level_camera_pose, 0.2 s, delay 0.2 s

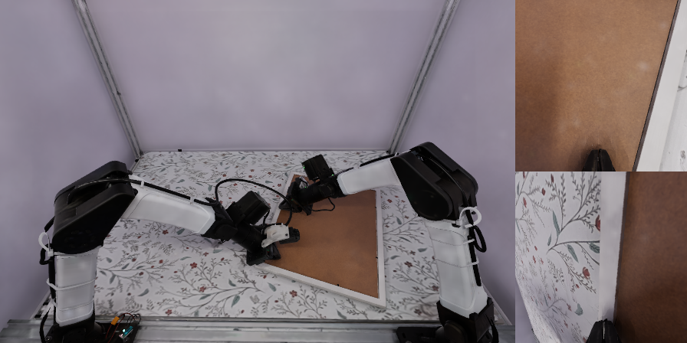R 73 622 571, -68 69 25, 66 73 -19, 0. L 41 623 383, 62 78 2, 0 2 -100, 0. Camera 650, -1 63 77, 100 2 0
R518656393432569525566573481000 L510656346562578502500502400000

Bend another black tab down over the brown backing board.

R526661390437575521571567476000 L508659345558582500500499400000
